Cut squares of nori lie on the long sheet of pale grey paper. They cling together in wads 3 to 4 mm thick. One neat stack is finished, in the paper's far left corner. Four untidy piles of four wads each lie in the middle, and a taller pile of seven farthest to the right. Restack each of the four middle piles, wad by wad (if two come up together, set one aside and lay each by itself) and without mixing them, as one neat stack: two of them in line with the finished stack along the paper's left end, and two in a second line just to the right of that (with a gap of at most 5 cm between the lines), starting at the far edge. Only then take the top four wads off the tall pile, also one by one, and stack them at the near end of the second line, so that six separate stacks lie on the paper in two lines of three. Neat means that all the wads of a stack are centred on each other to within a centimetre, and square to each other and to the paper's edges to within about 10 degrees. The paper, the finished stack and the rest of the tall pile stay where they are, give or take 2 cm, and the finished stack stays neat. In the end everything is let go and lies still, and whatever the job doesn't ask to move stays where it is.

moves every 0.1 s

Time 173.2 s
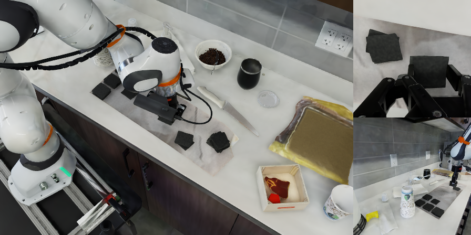C556 R491746415499600500412499547049e414601383

R499498501
R500500501
hold
R501501501
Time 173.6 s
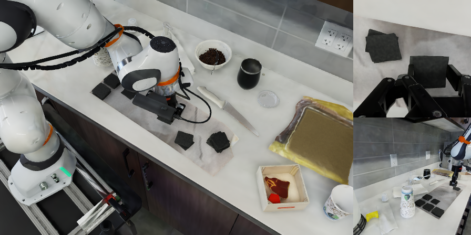C556 R491746415500600500412500547049e413601383

R502501501
R502501501
R502501500
R502501500
R502501500
R502501500
R501501500
R501502500
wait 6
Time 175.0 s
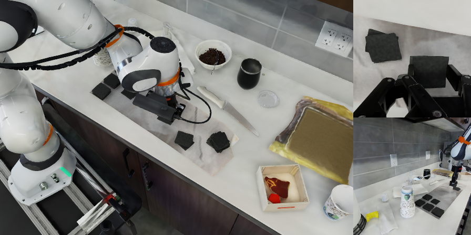C556 R491746415500600500412500547049e413601383

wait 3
R491502511500502500490
R482504521
R472506530500504500490
R466508534500504500490
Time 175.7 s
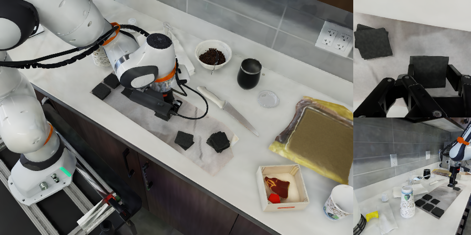C556 R487747421500600500413500549049e413601384

R463509534500505500490
R463509533500505500490
R464508532500505500490
R464508531500505500490
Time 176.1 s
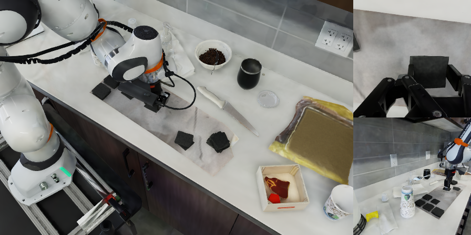C556 R477750432500600500414500552049e411601387

R465508531500505500490
R465509531500505500490
R465510531500505500490
R465511530500505500490
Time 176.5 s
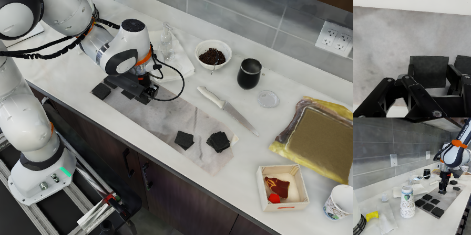C556 R467752443500600500417500555049e411601390

R465513530500505500490
R466514530500505500490
R467517529499505500490
R469518527499505500490
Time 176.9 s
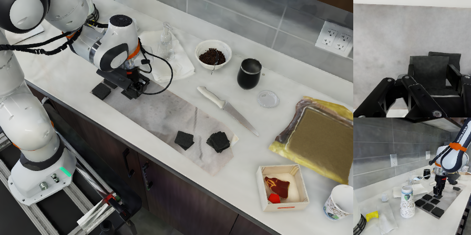C556 R457756452500600500419500559049e412602394

R478520520499504500490
R486520515
R495515508
R499509504
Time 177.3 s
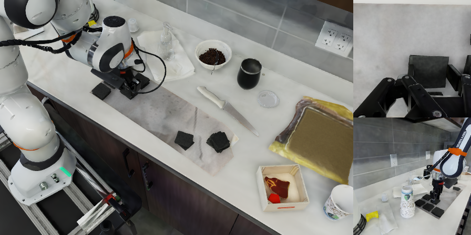C556 R452761456500600500420500560049e415604399

R501504502
R502501501
hold
hold
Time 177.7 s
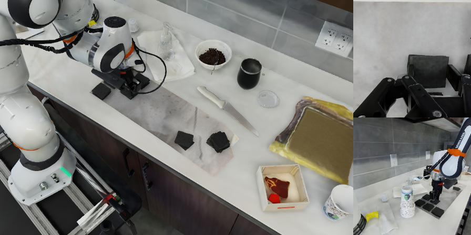C556 R452761457500600500420500561049e416605399

hold
hold
hold
hold
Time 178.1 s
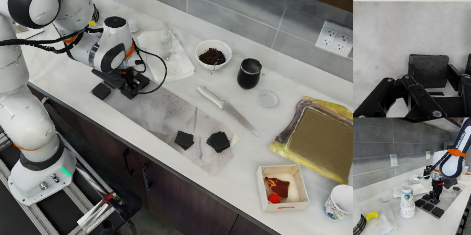C556 R453761457500600500421500561049e416605399

hold
hold
R499501500500500500514
R500501500500500500512
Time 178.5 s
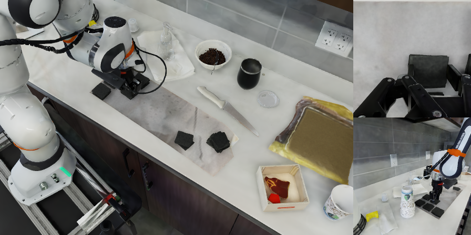C556 R453762457500600499421500561052e416605400

R500496499500500500528
R501492499500500500522
R510486490500498500513
R519480480500496500500
